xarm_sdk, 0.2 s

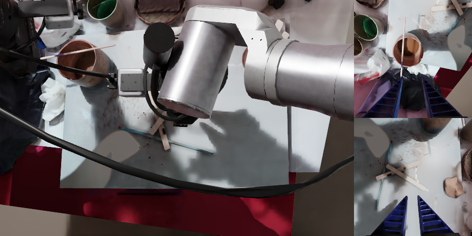R 320 -6 79, 7 38 -92, 100 0 7, 21. L 371 221 162, 0 0 -100, -97 -26 0, 40. Camera 136 -204 859, 17 25 -95, 4 -97 -25
right.set_servo_cartesian([320.1, -5.8, 79.5, 175.5, -22.5, 91.6])
right.set_gripper_position(173)
left.set_servo_cartesian([371.2, 220.6, 162.4, 179.9, -0.2, -74.9])
left.set_gripper_position(326)

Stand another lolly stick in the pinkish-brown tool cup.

right.set_servo_cartesian([318.8, 2.4, 71.8, 175.1, -18.6, 100.7])
right.set_gripper_position(170)
left.set_servo_cartesian([371.0, 220.3, 162.3, 179.9, -0.1, -75.0])
left.set_gripper_position(328)
